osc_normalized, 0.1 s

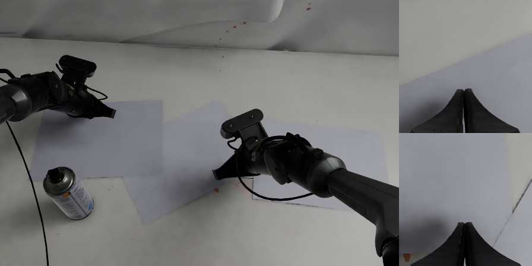R 384 -58 52, 44 27 -86, 53 -85 0, 0. L 488 298 44, 48 -6 -87, -21 -98 -5, 0. Camera 15 -8 725, 53 6 -85, 10 -99 0

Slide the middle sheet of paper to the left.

[-0.001, -0.002, -0.012, -0.004, 0.000, 0.000, 1.00, 0.026, -0.082, -0.016, -0.006, -0.009, 0.014, 1.00]
